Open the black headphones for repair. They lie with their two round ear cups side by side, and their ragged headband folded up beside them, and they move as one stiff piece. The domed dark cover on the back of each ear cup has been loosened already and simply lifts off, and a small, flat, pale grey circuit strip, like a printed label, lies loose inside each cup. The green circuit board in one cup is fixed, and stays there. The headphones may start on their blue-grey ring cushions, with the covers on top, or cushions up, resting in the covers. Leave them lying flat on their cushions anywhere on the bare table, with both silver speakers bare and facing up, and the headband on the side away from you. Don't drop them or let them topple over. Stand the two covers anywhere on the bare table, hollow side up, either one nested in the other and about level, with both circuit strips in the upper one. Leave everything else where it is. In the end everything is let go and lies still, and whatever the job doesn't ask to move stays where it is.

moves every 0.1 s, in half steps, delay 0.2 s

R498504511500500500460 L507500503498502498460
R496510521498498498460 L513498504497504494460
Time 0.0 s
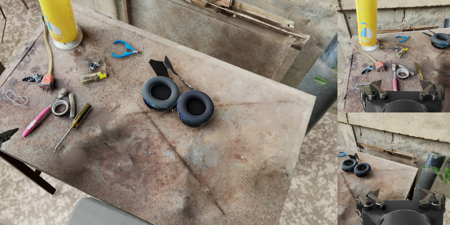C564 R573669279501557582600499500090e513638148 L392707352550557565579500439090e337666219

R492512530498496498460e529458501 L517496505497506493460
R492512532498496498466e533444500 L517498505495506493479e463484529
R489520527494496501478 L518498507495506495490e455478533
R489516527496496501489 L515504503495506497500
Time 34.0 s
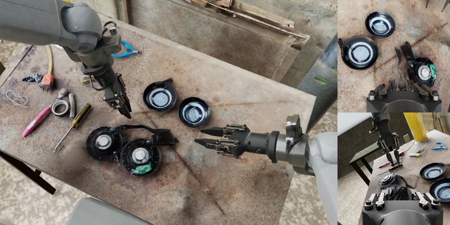C564 R516707340412539527543542580043e576628242 L470717359534590472502470405025e390588351

R496502509502492491500 L471488497
R495502507502492491500 L469488500
R495500507502492491500 L473490499
R497500507502492491500 L471490499e492480489
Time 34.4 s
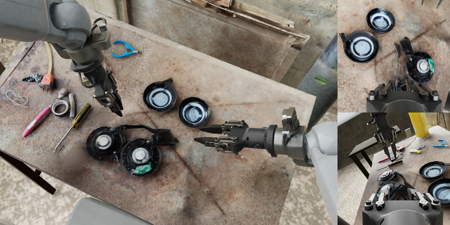C564 R516708341413544523541538582043e575627245 L464714359533590472502470405025e387584350

R497500507502492491500 L471490499e492478489
R497502507500492490500 L469490500
R495502507500492490500 L469490498
R496500509502492491500 L469488500
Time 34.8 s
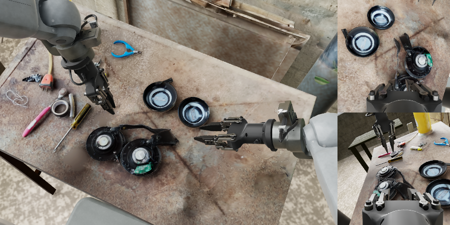C564 R516708342415550519540535585043e575626247 L459712360533590472501470405025e384580348

R495500507502494491500 L471488499
R497502507502494491500 L473490499
R495500505502492491500 L473490497
R495500507502492491500 L471490499
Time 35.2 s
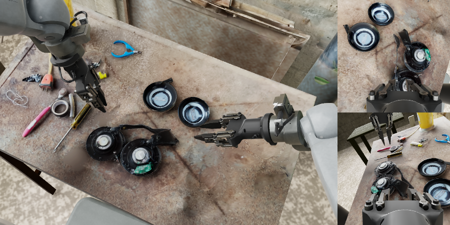C564 R516709344418555517539531587043e575624250 L454709360533590472502470405025e380578346

R495500507502492491500 L469488500
R495502507502492491500 L469488500e486484489
R495502507502492489500 L471488499e486484489
R498502509502492489500 L471490499
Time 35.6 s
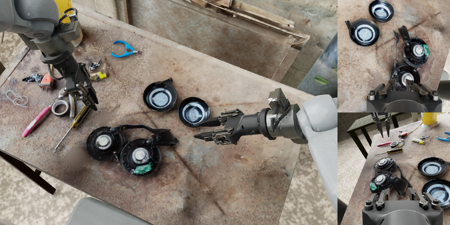C564 R516710345421559514536528589043e574623252 L449706360533590472501470405025e376576344

R495500507500492492500 L473490499
R495502505500494492500 L473490499
R495502505502492491500 L471488499
R495502507502492491500 L469488498
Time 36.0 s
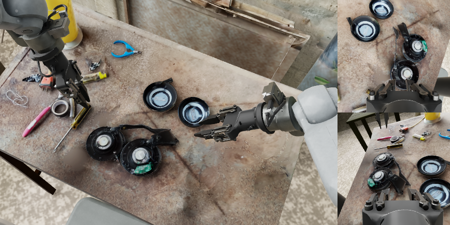C564 R517710346425565511534525591043e574621255 L443704361533590472502470405025e373573342

R495500507502492491500 L471488499
R495500507502492491500 L471490499
R495502507502492489500e494480520 L471490499
R495502505500492492500e494480520 L473490497
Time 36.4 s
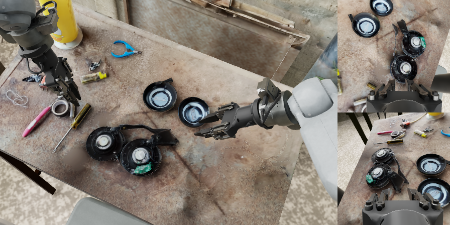C564 R517711347428569509531521593043e573619257 L438701361533590472501470405025e369571339

R496504511503486481500 L483494497
R497508517505480473500 L493500497
R490504522507476470500
R492506522506474468500
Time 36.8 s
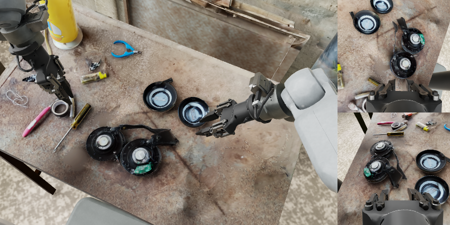C564 R517713349437578504526516595043e571616262 L435700361533590472502470405025e366570338

R492508520506474468500
R490506520506476468500
R491508518506476468500
R491506518506474468500
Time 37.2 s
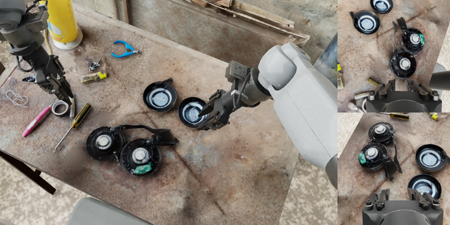C564 R518715353457590499513507599043e566610271 L435700361533590472502470405025e366570338

R491508516506474468500
R491508516506476468500
R492508514504476469500
R492508514504476469500
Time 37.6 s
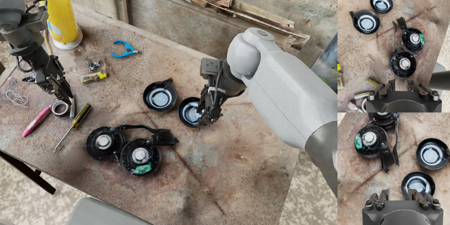C564 R518717357479598498498501600043e561604279 L435700361533590472502470405025e366570338

R491512518504482477500
R489516518501486485500
R498518521502490489500
R498520521500492490500
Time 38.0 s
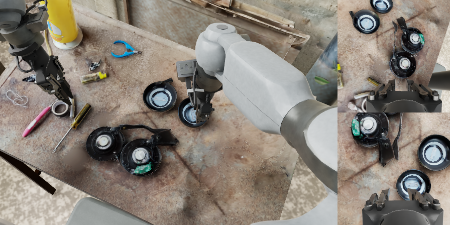C564 R517719361495600499486500599043e555601286 L435700361533590472502470405025e366570338

R496516513499494494500
R494516509
R498518509
R498520511
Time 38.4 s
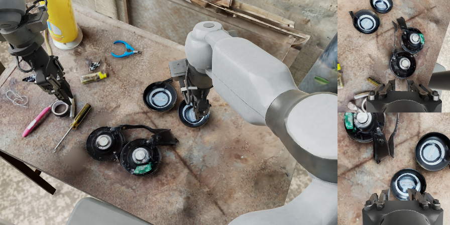C564 R517722364499600500482500598043e551602290 L435700361533590472502470405025e366570338

R498518511
R498516509
R498514509
R497514507
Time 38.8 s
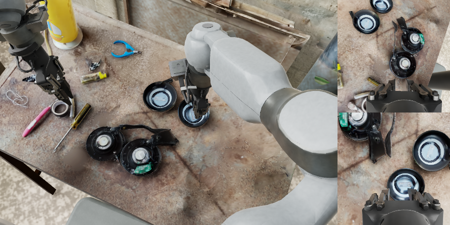C564 R517725366499600500482500598043e550604292 L435700361533590472502470405025e366570338

R497514507
R497512505
R499510504
R499510504
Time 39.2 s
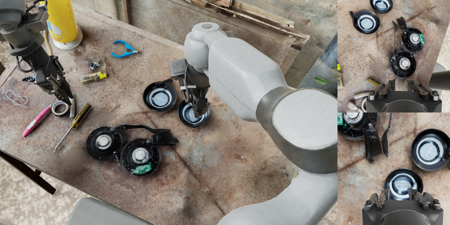C564 R517727368499600500482500598043e548606293 L435700361533590472502470405025e366570338

R499510504
R497510505
R497508505
R497508505
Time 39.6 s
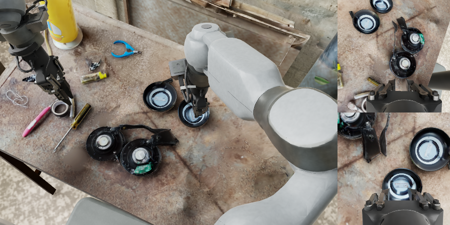C564 R517729369499600500482500598043e548607294 L435700361533590472502470405025e366570338

R497510505
R497510505
R497510505
R499508504
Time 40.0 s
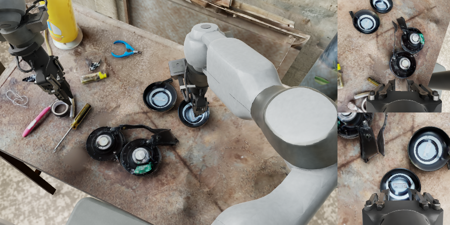C564 R517731370499600500482500598043e547608295 L435700361533590472502470405025e366570338

R498506502
R498504500
hold
hold
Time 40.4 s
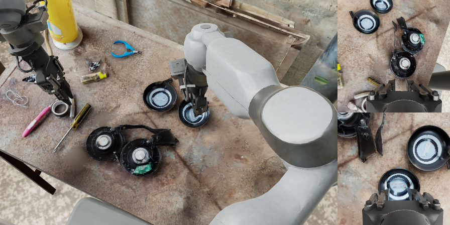C564 R517731371499600500482500598043e546609296 L435700361533590472502470405025e366570338

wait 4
R500504500
R500508500
R500510500
R498510500
R498510500
R500510500
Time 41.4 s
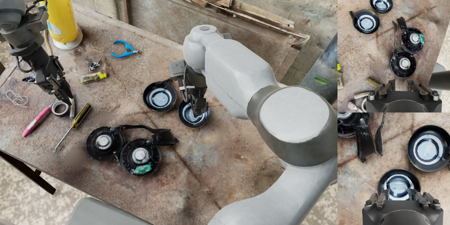C564 R517733371499600500482500598043e546610297 L435700361533590472502470405025e366570338

R500510500
R500510500
R500510498
R500510500500500498500
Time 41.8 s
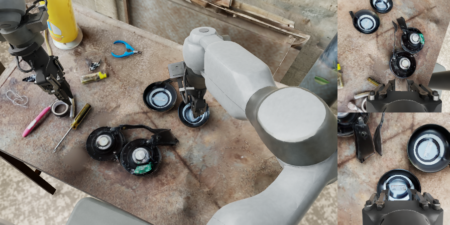C564 R517735371499600500482500598043e545611297 L435700361533590472502470405025e366570338

R500510500
R498508500
R500508500
R502508500
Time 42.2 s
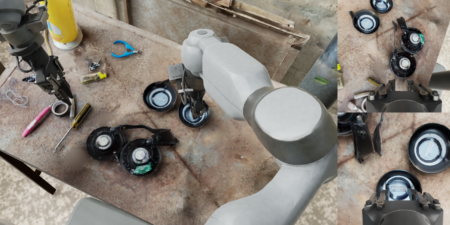C564 R516737371500600499481501598043e545612298 L435700361533590472502470405025e366570338

R502510500
R500510500
R500510500
R500500500
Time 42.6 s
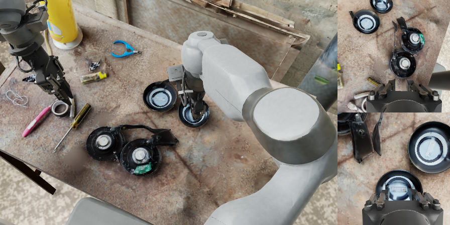C564 R517739371500600500482500598043e544613298 L435700361533590472502470405025e366570338

R500500500
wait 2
R500504498
R500506498
R500506498500500500494
R500506498500500500494
R500506498500500500488
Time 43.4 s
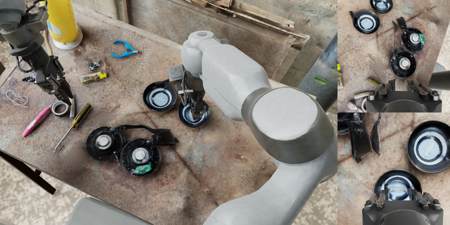C564 R517739372500600500482500598042e544614298 L435700361533590472502470405025e366570338

R499506496500500500488
R499506496498500500488
R499506494498500500488
R499506496500500500494
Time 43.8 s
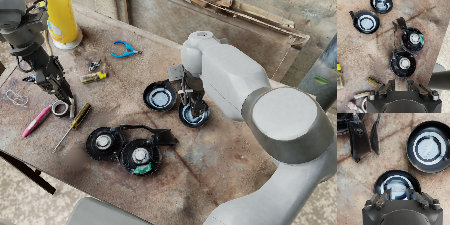C564 R517739372500600500482500598034e544614298 L435700361533590472502470405025e366570338

R499506494500500500494
R499496494500500500494
R499486494498500500504
R501458496
